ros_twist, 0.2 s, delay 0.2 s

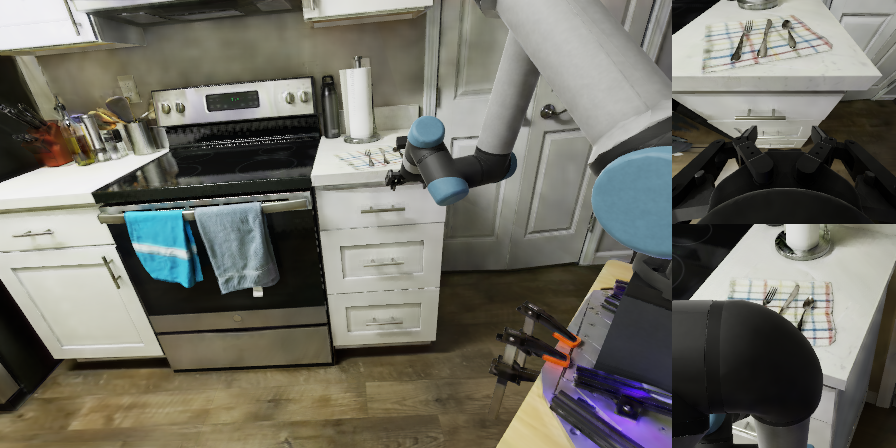R 616 -159 -25, 51 -49 -71, -69 -73 0, 85. Camera 55 609 333, 69 -57 -45, -67 -74 -8

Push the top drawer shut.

finished: true
